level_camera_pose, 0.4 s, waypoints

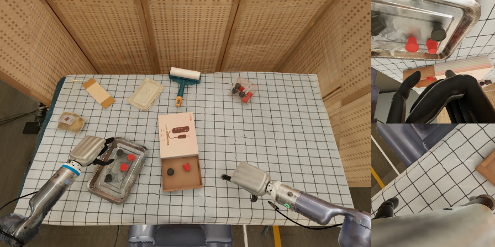R 193 647 9, -13 93 -34, -77 12 63, 106, tips -3 66 143, -4 161 140, -23 81 103, -33 82 79, -50 83 72. L -277 644 134, 69 73 -2, 11 -8 99, 39, tips 17 90 121, 37 123 142, 35 78 87, 45 82 70, 57 85 57. Camera 748, 0 93 37, 100 0 0
R548662252487593466423512563106t500500500i500500500m500500500r500500500l500500500 L431661283569573498511492599039t500500500i500500500m500500500r500500500l500500500

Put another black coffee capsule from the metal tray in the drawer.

L428676288561579492512500599049i500501500
